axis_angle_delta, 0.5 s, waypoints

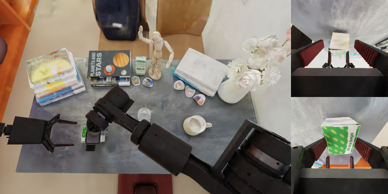R 370 236 71, 0 35 -94, -100 1 0, 70. L 373 309 76, 0 -74 -67, 100 0 0, 85. Camera 303 1 764, 33 -1 -94, -1 -100 1

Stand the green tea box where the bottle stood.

right position: -0.1 0.0 -0.6; rotation: 0.38 -0.41 0.83 0.2; gripper: 6.6
left position: 0.1 0.2 -0.1; rotation: 0.50 -0.82 0.28 0.3; gripper: 8.6
